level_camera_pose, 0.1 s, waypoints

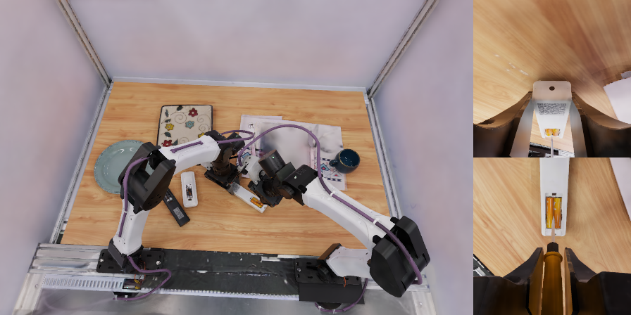R 101 837 302, -38 90 23, 57 2 82, 17. L 0 922 372, 8 99 -7, 58 1 82, 35. Camera 937, 1 88 47, 100 -1 0
R525709325462590523557502582017 L500730343508599493558501582035

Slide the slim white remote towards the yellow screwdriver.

R526710325463590523557502582000 L500730343508599493558501582024
